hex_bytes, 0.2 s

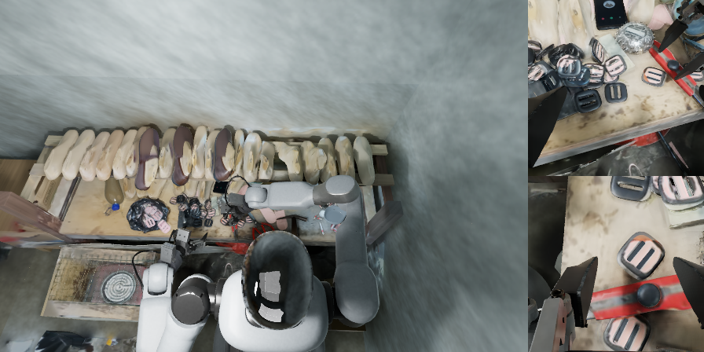R -181 1286 485, -51 86 0, -1 0 100, 60. L -290 1173 395, 25 57 78, 95 -1 -30, 98. Camera 1340, 0 87 49, 100 0 0

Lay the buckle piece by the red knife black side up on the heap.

84382687C83D7F879A625800800800800800800000
